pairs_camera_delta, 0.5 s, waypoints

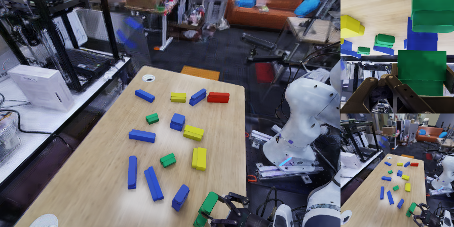R 124 286 519, -71 -11 69, -62 56 -55, 63. Camera 686, 5 -69 -72

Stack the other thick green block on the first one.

position x=-6 y=+27 z=+4 rotation rx=+0.1 ry=-2.4 rz=-0.7 grip=-40
